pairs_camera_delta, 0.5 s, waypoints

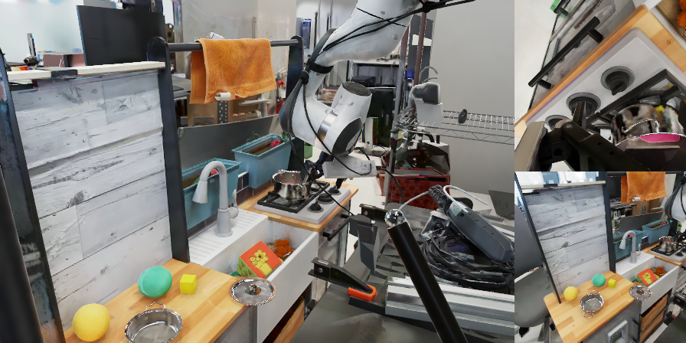R 188 48 1175, -11 69 71, -98 5 -21, 88. Camera 638, 0 -95 -32

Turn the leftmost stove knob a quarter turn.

position x=+1 y=-3 z=+7 rotation rx=+1.4 ry=+0.6 rz=-0.1
